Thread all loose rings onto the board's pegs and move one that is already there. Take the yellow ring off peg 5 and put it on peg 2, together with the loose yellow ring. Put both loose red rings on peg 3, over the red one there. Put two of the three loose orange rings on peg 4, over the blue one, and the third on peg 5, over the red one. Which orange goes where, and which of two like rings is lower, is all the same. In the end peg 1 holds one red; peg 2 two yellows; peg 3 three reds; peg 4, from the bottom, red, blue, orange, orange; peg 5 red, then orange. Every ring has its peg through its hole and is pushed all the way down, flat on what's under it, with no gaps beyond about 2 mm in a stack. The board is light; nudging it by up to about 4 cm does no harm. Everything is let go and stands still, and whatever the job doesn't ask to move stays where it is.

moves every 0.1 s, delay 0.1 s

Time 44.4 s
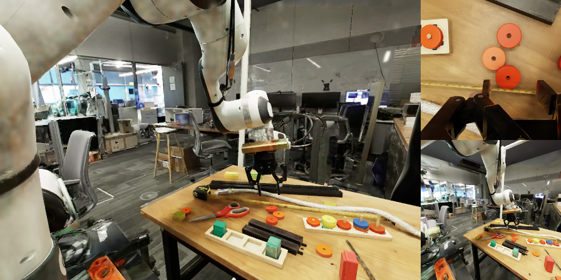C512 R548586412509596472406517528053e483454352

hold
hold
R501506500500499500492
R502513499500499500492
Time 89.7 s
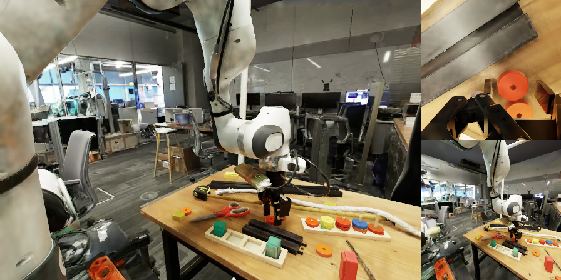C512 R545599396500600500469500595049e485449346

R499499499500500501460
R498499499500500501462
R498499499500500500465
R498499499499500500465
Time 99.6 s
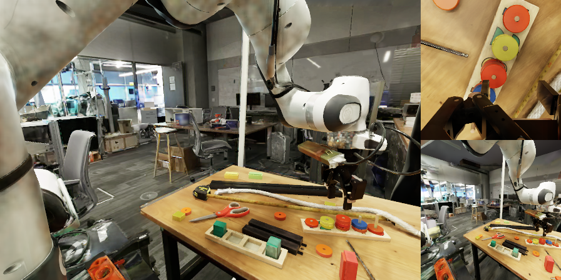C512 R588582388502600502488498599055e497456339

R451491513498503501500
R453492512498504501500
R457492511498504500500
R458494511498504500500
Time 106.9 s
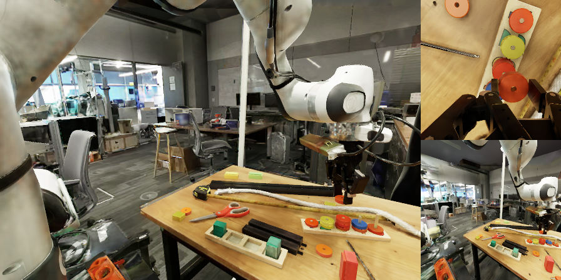C512 R590576382502600501495499600036e496452336

R523502497499497503490
R522502498499497502490
R517501499499497502490
R513503500500497502490
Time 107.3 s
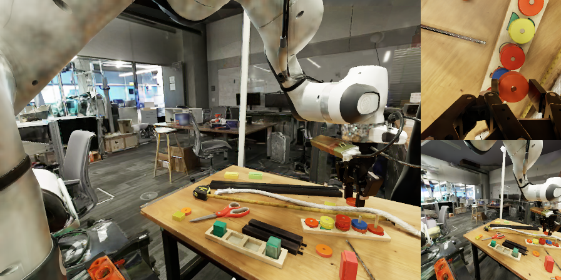C512 R596577380502600500495500600036e499456336

R510505501500497502490
R508506501500498502490
R507507501500498503490
R507507501500498503490
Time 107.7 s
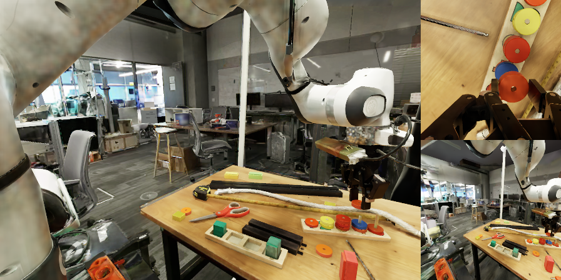C512 R599579379502600500495500600036e501459336

R506505501500497503490
R504503502500497502490
R502500503500497502490
R501499504500497502490
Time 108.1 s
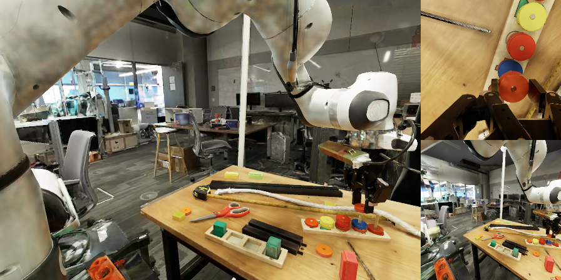C512 R601581379502600500495500600036e502461336

R501498504500497502490
R501498504500497502490
R500499503
hold
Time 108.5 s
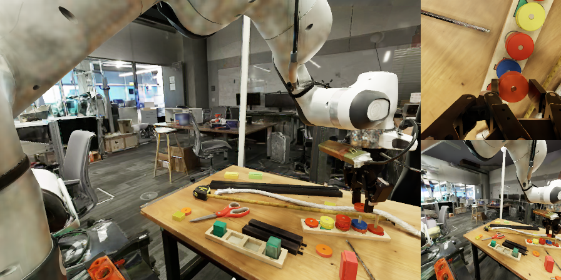C512 R601580380501600500493500600036e502462336

hold
hold
hold
hold
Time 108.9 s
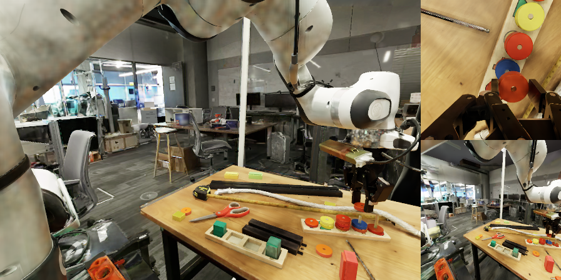C512 R601581380500600500492500600036e502462336

hold
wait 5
R499504499
R498508498
R498511498
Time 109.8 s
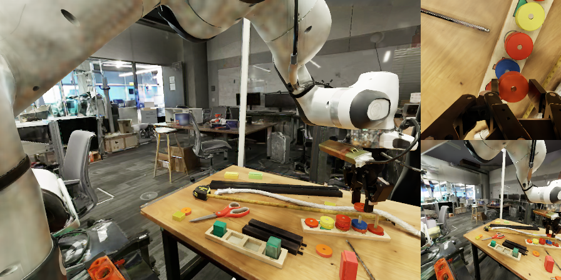C512 R601581380500600500492500600036e502463337

R498513498
R499510499
R501508499
R502507500
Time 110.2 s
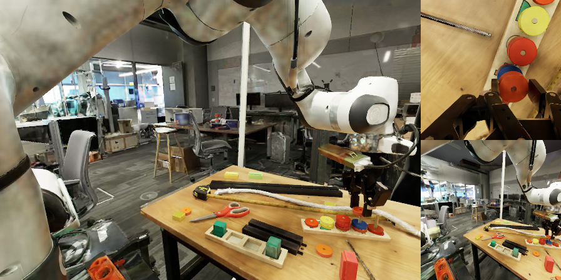C512 R600584379499600499492501600036e503464337

R503505501
R503504501
R504503501
R504502501
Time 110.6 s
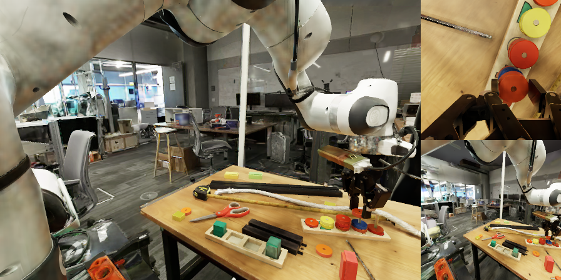C512 R599585379498600499492501600036e503464337

R504502501
R504502501
R503502501
R502502500
R500503500
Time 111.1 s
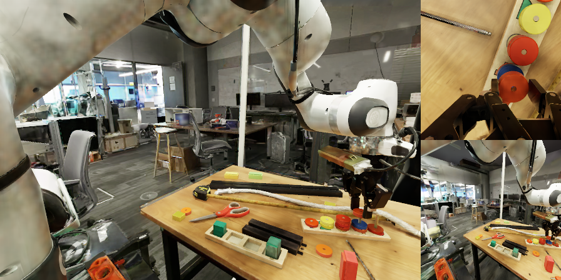C512 R601585379500600500492500600036e503465337

R499504500
R499505500
R499505500
R499506500
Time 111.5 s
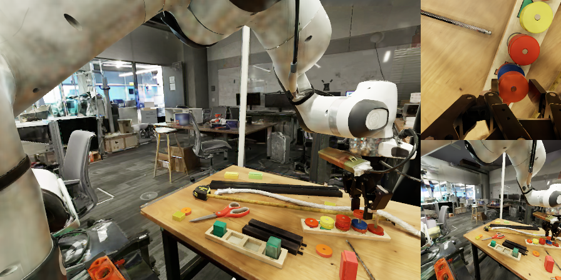C512 R601586379500600500493500600036e503465337

R499507500
R499507500
R499507500
R499507500
R499504500
hold
R500498501
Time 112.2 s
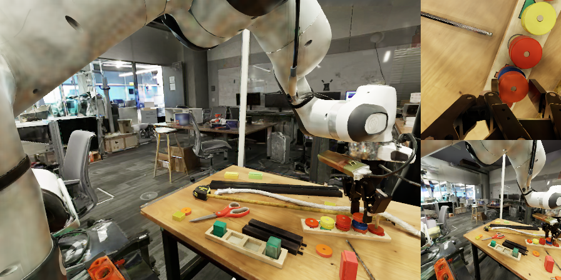C512 R601588379500600500493501600036e504466337

R500497502
R500497502
R500497501
R500497501
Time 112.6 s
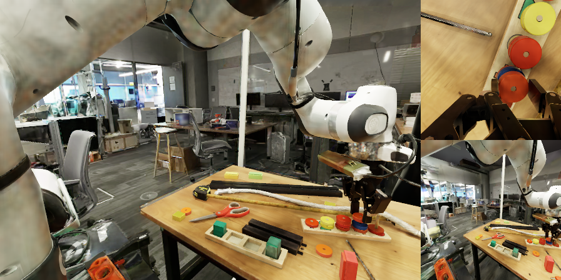C512 R601588379500600500493500600036e504466337

R500498500
R499498500
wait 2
R500503500
R502508500
R503511501
R504514501
R504513501
R504512501
R504509501500500500514
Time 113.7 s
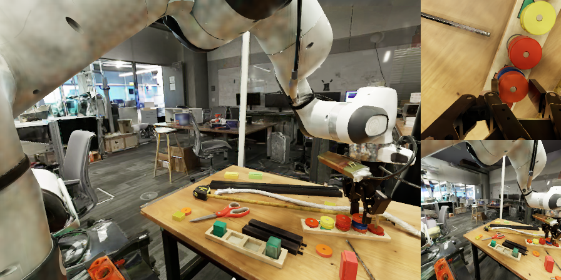C512 R601589379500600500493500600036e504467337

R504507501500500500513
R504507501500500500513
R504507501500500500508
R503507500
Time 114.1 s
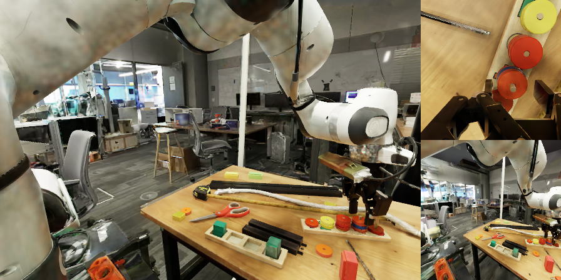C512 R601590379500600501493499600049e505468337

R502505500
R501502500
hold
hold
